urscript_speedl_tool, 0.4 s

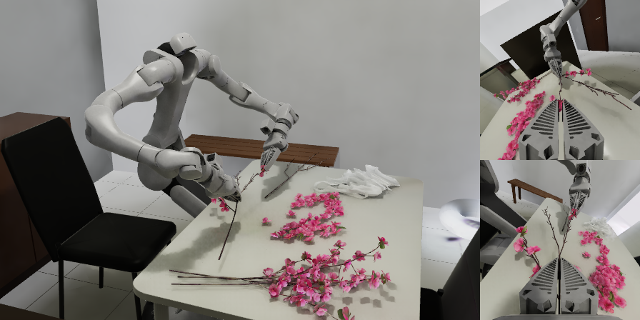R -8 722 1576, 42 65 64, 90 -35 -24, 4. L 97 681 1771, -33 43 -84, -74 43 51, 8. Camera 823, 0 34 94, 100 0 0

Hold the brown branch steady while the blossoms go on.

speedl(in_tool([-0.001, -0.002, 0.000, 0.00, 0.00, 0.00]), a=5) # right
rq_move(255) # right
speedl(in_tool([0.001, 0.001, 0.004, 0.00, 0.00, 0.00]), a=5) # left
rq_move(255) # left
